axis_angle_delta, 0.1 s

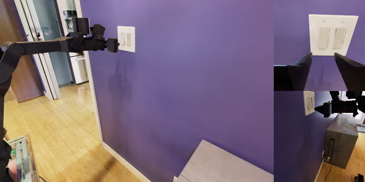R 577 170 384, 98 16 -11, 16 -99 0, 49. Camera 181 -485 496, 57 68 -46, 76 -64 -1

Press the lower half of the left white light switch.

position: 1.1 0.1 -0.1; rotation: -0.16 0.99 -0.01 1.5; gripper: 0.9
